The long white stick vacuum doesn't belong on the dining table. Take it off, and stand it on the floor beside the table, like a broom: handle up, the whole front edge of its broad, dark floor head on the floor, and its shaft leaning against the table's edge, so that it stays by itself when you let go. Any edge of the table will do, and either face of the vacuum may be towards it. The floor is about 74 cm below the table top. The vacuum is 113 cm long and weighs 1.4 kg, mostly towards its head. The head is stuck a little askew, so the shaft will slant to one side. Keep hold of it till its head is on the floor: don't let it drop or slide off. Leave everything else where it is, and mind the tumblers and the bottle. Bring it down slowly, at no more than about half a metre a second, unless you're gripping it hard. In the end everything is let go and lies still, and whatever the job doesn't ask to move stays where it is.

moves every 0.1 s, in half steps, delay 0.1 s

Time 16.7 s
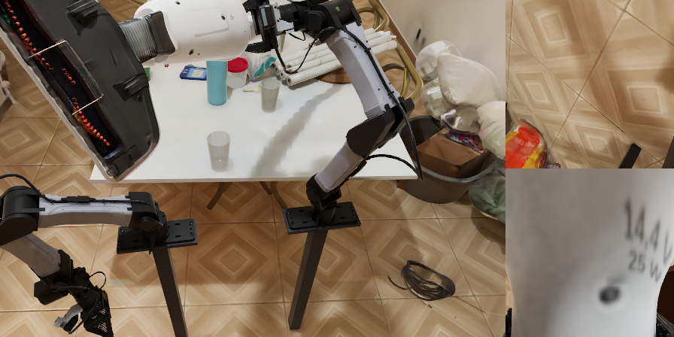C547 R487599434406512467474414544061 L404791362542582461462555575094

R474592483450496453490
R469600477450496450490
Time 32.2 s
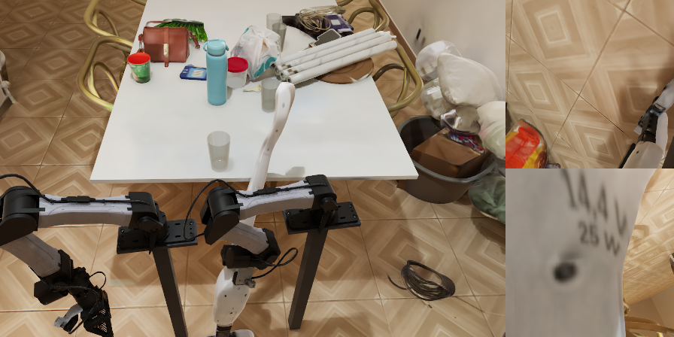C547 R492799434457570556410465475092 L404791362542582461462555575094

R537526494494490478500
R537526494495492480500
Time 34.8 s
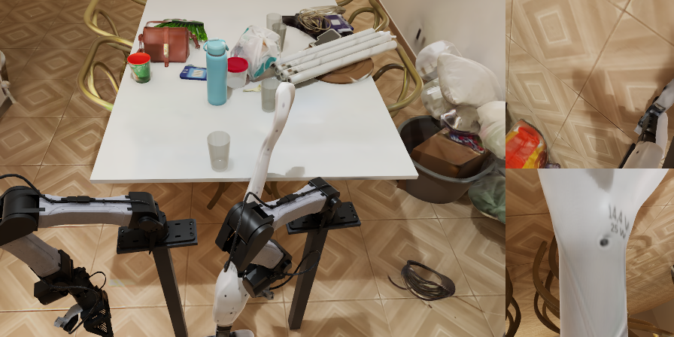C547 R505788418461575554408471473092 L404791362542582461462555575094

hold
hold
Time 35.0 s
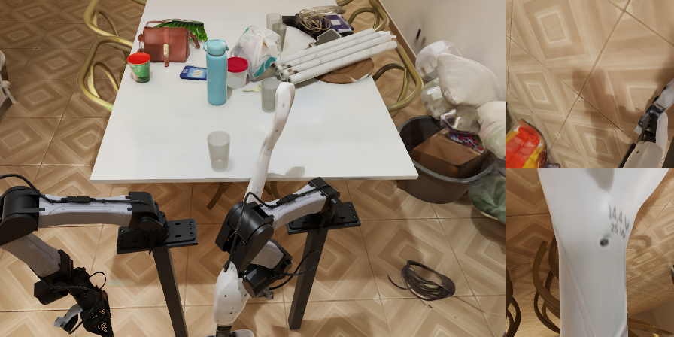C547 R505788418461575554408471473092 L404791362542582461462555575094

hold
hold
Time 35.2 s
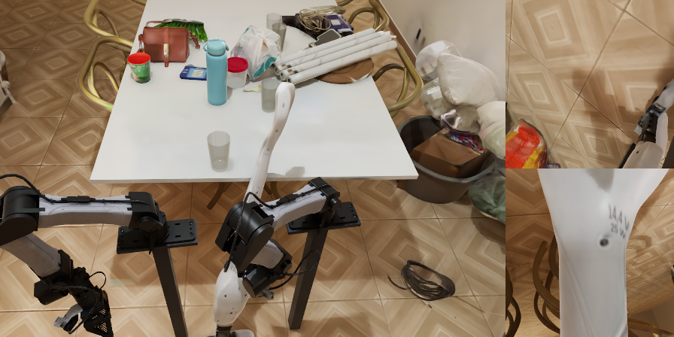C547 R505788418461575554408471473092 L404791362542582461462555575094

hold
hold
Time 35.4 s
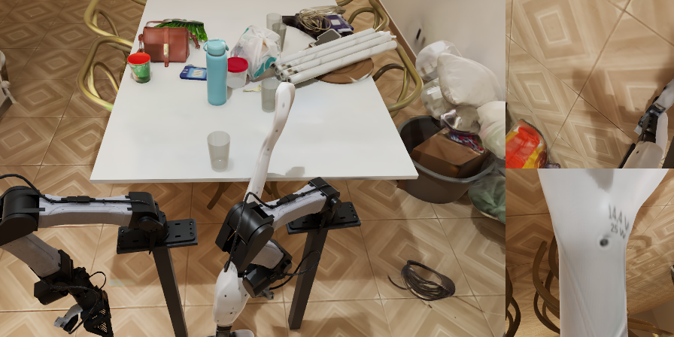C547 R505788418461575554408471473092 L404791362542582461462555575094

done
